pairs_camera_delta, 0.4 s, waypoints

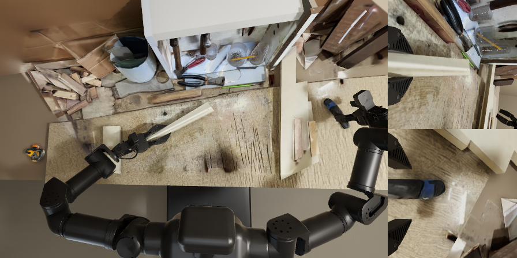R 699 -93 1103, -4 -23 97, 82 -57 -10, 80. L -136 9 1171, 80 -41 45, 50 86 -12, 36. Camera 1201, -7 -11 -99

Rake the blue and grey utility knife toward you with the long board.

R: position x=-1 y=-1 z=+0 rotation rx=+0.0 ry=+0.0 rz=-0.1 grip=-1 | L: position x=+1 y=+5 z=+26 rotation rx=-0.5 ry=-0.2 rz=-0.1 grip=-36
